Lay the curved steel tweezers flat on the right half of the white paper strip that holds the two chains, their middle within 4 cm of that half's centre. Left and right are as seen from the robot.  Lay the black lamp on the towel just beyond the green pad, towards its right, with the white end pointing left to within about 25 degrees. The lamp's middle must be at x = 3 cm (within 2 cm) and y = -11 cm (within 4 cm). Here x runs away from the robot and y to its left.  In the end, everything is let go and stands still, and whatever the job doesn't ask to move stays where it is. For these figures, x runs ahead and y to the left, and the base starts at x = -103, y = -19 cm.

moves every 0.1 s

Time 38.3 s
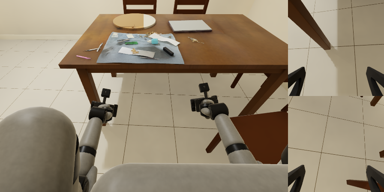C546 R581653388510563577598481502089e573603268 L445660384489569572598520495090e452603268

R498487494498493501500 L503486495499507499500
R496475488497486501500 L505471491498514499500
R497466485497482500500 L502461487496518500500
R498469482495482500500 L503463485495519500500
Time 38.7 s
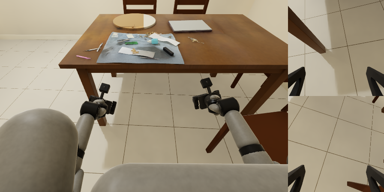C546 R578642384495566575596484521089e582600264 L447648381505570571596517477090e443600264

R497471481494482500500 L505465484495520499500
R499469482495482500500 L503465483495519500500
R498466483495481500500 L500462484495518501500
R498465483495481499500 L502460485495519501500
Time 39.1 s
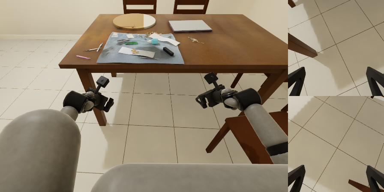C546 R576629377475571566588488546089e596592261 L451634375525574562586513451090e429592261

R497461484495482498500 L505457485495519501500
R495460482495482498500 L505452486496518501500
R493456482495482498500 L508448486495518501500
R493454481494482498500 L509448485494518502500
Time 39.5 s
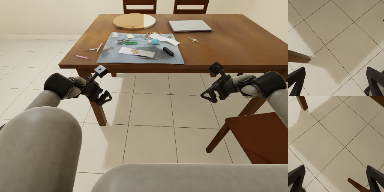C546 R573613370461575553574491567089e608579261 L455615369540578549570508429090e417579262

R490451482494483498500 L511446486495516503500
R490450483494485497500 L512445487496514503500
R489450483494487497500 L514446487496512502500
R488449484495488496500 L514446487495511503500
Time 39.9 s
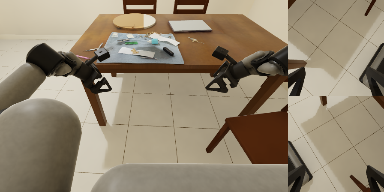C546 R568593363454580538559496581089e615564265 L460594363547581535555504417090e411563267

R488448485496489496500 L515445488496510503500e490452514
R487448485495490497500 L516445489496509503500
R486450485495491497500e505449511 L516448488495509503500
R486451485495491496500e503447509 L516447488496509503500
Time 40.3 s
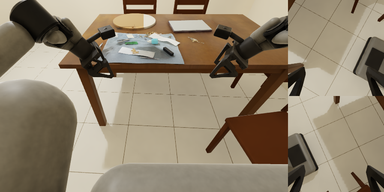C546 R562574357452584525547500588089e618548269 L468574358549584523542500409090e409548272

R494469492497495497500 L508465494498505502500
R501486500 L500486498
R503502500 L497503498
R502504498 L498505497
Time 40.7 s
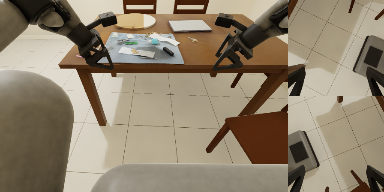C546 R561567356453585524544500590089e618541271 L469567358549585522539501408090e409542274

R502502499 L499503498
R501503499 L498503498
L498501499
L499500500
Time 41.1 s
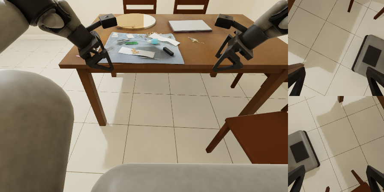C546 R561568356453585523544500590089e618541271 L469568357548585520539500408090e409541274

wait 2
B505502501
B509504501
B514506500
B517507500
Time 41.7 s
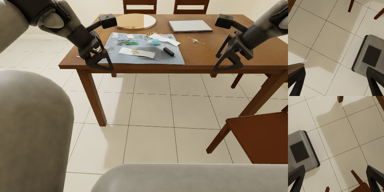C546 R562568355453585523544501590089e619540269 L470568356548585521540500408090e410541271

B518507500
B518507500
B518507500
B518508500
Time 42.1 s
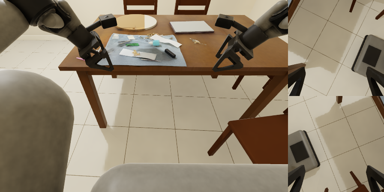C546 R561568356453585523544501590089e618541271 L469569357548585521540500408090e410542273

B518508500
B518508500
B518508500
B518508500
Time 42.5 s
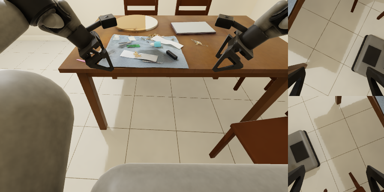C546 R560568357453585523545501589089e616541271 L468568359549585520539499408090e408541276

B518508500
B518508500
B518507500
B518507500
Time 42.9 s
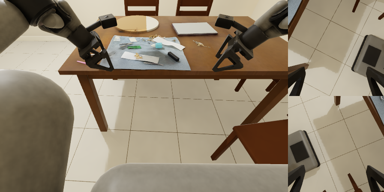C546 R560569355453585522543501590089e618541270 L468569355548585521541499409090e410542270

B518507500
B517508500
B517508500
B518508500
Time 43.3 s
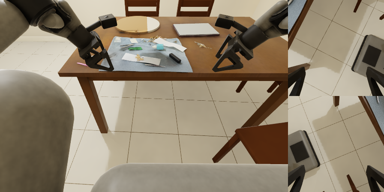C546 R561567355453585523544501590089e618540269 L469567356548585520540499408090e410540272

B518508500
B518507500
B518507500
B518507500
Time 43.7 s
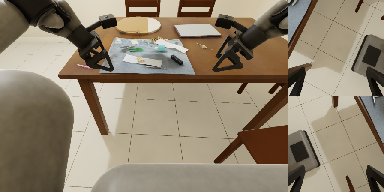C546 R559569357453585523544501590089e616542272 L467569357548585521540499408090e408542273

B518508500
B518508500
B518508500
B518508500
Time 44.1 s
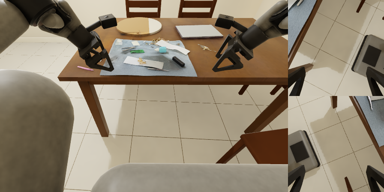C546 R564568358453585522544501590089e622541273 L472568358548585521541499409090e413542274

B518508500
B518508500
B518508500
B518507500
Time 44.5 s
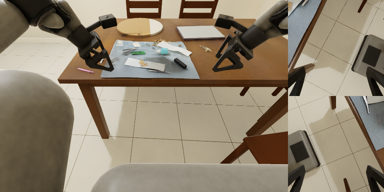C546 R562569354453585523544501590089e619542269 L470570355548585520540499408090e411543271

B518507500
B518507500
B518508500
B518508500
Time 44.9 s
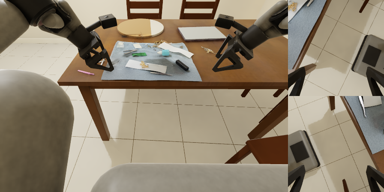C546 R566571357453585523544501590089e623544271 L474572358548585521540499408090e414545274

B518508500
B518508500
B518508500
B518507500
